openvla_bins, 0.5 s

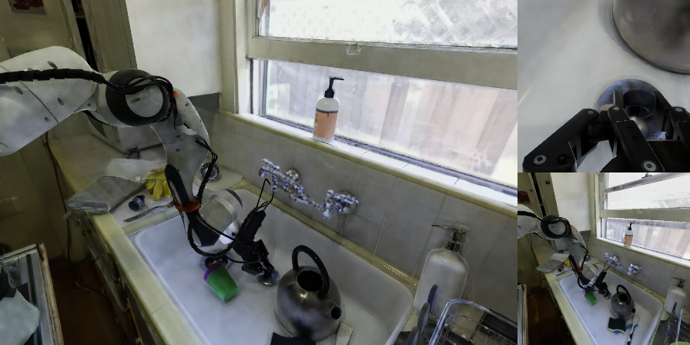R 33 331 885, 66 74 12, -34 43 -84, 32. Camera 559, 2 -89 -46

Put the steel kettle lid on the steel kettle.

123 108 112 128 127 128 0
